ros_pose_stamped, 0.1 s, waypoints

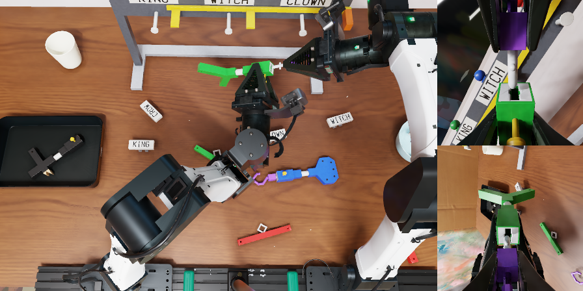R 400 -94 274, 11 87 -49, 13 -50 -86, 13. L 406 -35 239, 98 -5 18, 13 -49 -86, 23. Camera 10 43 892, 34 1 -94, 1 -100 0
right_pose: {position: {x: 0.3997, y: -0.0939, z: 0.2739}, orientation: {x: -0.862, y: -0.029, z: -0.078, w: 0.500}}
right_gripper: {position: 0.0134}
left_pose: {position: {x: 0.4062, y: -0.0347, z: 0.2385}, orientation: {x: -0.545, y: 0.340, z: -0.671, w: 0.370}}
left_gripper: {position: 0.0232}

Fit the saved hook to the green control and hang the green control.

right_pose: {position: {x: 0.4024, y: -0.0908, z: 0.2710}, orientation: {x: -0.863, y: -0.024, z: -0.076, w: 0.498}}
right_gripper: {position: 0.0000}
left_pose: {position: {x: 0.4056, y: -0.0346, z: 0.2390}, orientation: {x: -0.545, y: 0.340, z: -0.671, w: 0.370}}
left_gripper: {position: 0.0069}
